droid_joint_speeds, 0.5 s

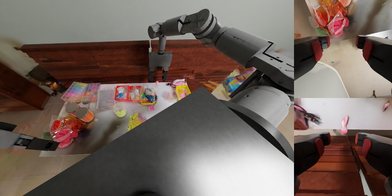R joints -6 76 126 24 142 -65 29, 634 -470 10, 0 1 -100, 50 87 0, 106. L joints -158 -65 139 -111 -80 127 -33, 448 372 216, -1 2 -100, -71 -70 -1, 106. Torso joints 517. Base. Head -32 58. Camera 131 -31 726, 44 -28 -85, -53 -85 0

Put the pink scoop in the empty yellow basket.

[0.02, -0.01, -0.05, 0.14, 0.00, 0.10, 0.05, 0.01, 0.00, 0.00, 0.00, 0.00, 0.00, 0.00, 0.00, 0.00, 0.000, 0.000, 0.000, 0.000, 0.00, 0.00]
